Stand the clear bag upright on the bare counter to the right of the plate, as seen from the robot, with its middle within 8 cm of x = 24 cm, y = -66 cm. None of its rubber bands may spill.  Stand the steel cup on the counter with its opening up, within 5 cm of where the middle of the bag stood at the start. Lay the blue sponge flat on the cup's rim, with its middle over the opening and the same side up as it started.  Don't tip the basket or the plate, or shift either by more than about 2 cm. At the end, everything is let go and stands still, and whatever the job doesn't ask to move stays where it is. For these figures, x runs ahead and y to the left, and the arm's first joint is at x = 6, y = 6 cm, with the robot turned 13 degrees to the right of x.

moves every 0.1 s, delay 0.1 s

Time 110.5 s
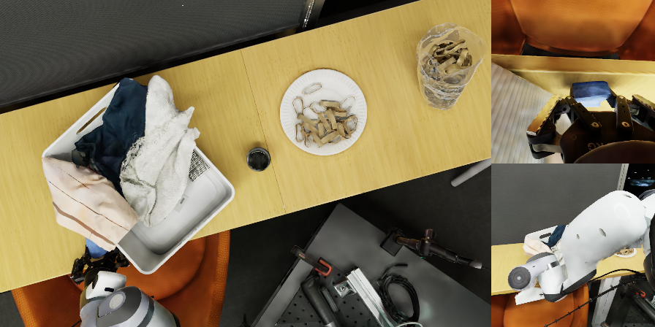C586 R405828224478574563406500467063e510712156

R501499496
R501493492
R500487488
R498480483500493500490
R497473478500487500490
R499468477500482499490
R504465479500479498490
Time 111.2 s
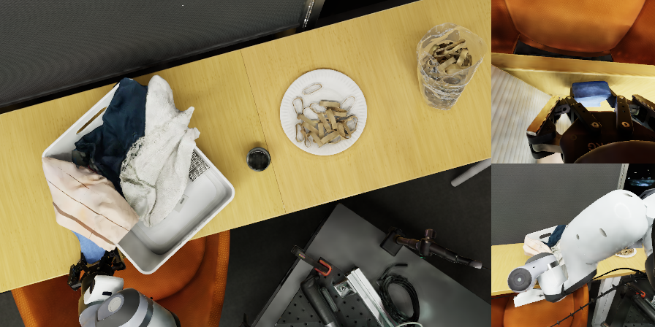C586 R402826220471574561409499459063e510711156

R507461481500478498490
R509459483500476497490
R511457486501477497490
R512455489501477496490
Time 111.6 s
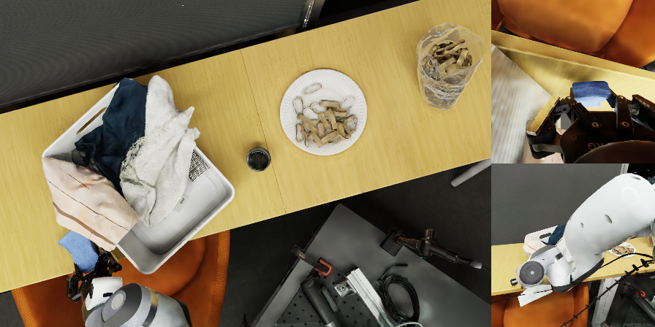C586 R399820216457573552421497439063e511705156

R512461491501482497490
R511466492501487497490
R511475494501492497490
R510482495501495497490
